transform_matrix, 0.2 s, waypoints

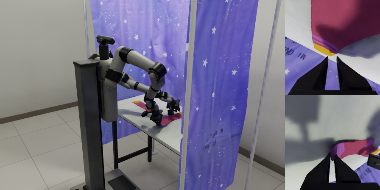R 286 -201 24, 33 1 -95, 81 52 28, 10. L 547 -113 31, 61 -4 -79, -41 84 -36, 23. Camera -733 -1428 823, 55 76 -34, 81 -58 0
right matrix: -0.494 0.806 0.326 0.286 0.854 0.520 0.005 -0.201 -0.165 0.281 -0.946 0.024; gripper: 0.010
left matrix: -0.680 -0.406 0.611 0.547 -0.540 0.841 -0.042 -0.113 -0.497 -0.358 -0.790 0.031; gripper: 0.023

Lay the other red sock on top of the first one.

right matrix: -0.494 0.807 0.324 0.286 0.854 0.521 0.004 -0.200 -0.165 0.279 -0.946 0.021; gripper: 0.000
left matrix: -0.694 -0.375 0.614 0.558 -0.520 0.852 -0.068 -0.117 -0.497 -0.367 -0.786 0.035; gripper: 0.042
